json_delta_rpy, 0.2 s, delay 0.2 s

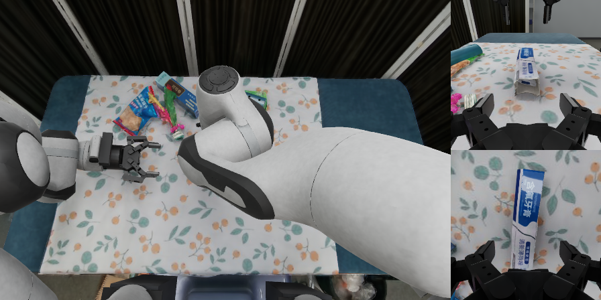R 447 21 147, 0 0 -100, -98 -19 0, 85. L 431 218 71, 9 -95 -29, -100 -9 0, 85. Camera 174 -3 843, 36 1 -93, 5 -100 1

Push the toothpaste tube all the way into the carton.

{"done": true}
